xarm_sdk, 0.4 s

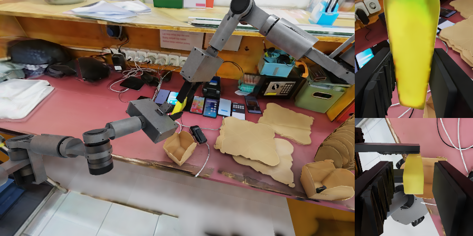R 604 -28 278, -15 45 -88, 70 -58 -42, 33. L 589 3 221, 70 -58 -41, -70 -68 -22, 27. Base. Head 0 45. Camera 172 -1 610, 70 0 -71, 0 -100 1
right.set_servo_cartesian([604.2, -28.0, 278.1, -154.7, -13.3, 43.9])
right.set_gripper_position(393)
left.set_servo_cartesian([588.9, 3.5, 221.0, -151.8, -62.2, -70.9])
left.set_gripper_position(319)
base.move(0.0, 0.0, 0.0)
head.move(0.0, 45.0)

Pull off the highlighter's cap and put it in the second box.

right.set_servo_cartesian([602.7, -24.4, 269.9, -154.9, -13.3, 44.1])
right.set_gripper_position(47)
left.set_gripper_position(192)
